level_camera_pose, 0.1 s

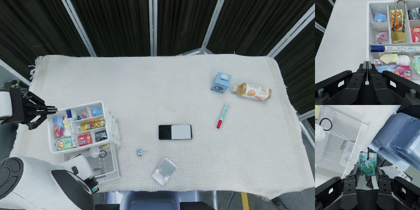R -235 625 -60, 3 99 -15, 60 -14 -79, 32. L -378 588 207, 42 85 32, 22 24 -94, 1. Camera 851, 1 93 36, 100 -1 0
R441656235503599485560486421032 L406647302542585532522524406001

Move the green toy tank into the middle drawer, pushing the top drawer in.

R444661233505598483548483414000 L406648301543585531523524406000
